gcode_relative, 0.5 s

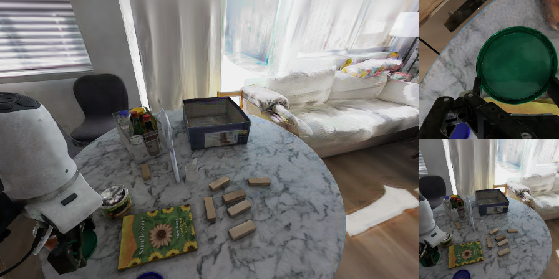R 302 -129 74, -6 4 -100, 63 77 -1, 79. Camera 296 -466 504, 67 47 -57, 57 -82 1

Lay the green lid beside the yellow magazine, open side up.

G91 G1 X0.2 Y-4.4 Z-26.9 A0.2 B-0.3 C-0.5 S38.6
